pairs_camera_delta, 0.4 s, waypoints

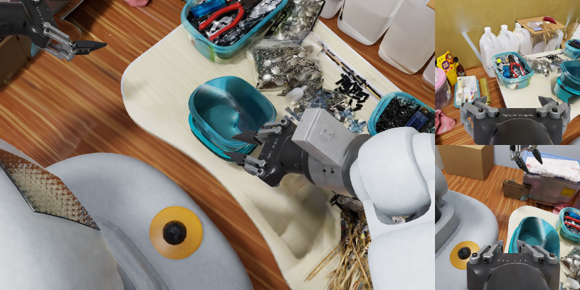R 24 3 811, -60 -8 80, 43 -87 24, 25. L -204 -207 889, 74 -14 66, 44 85 -31, 101. Camera 930, 0 -35 -94

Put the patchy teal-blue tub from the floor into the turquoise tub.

R: position x=+47 y=+34 z=-40 rotation rx=+0.4 ry=+0.6 rz=+0.3 grip=+1 | L: position x=+0 y=+0 z=+0 grip=+1
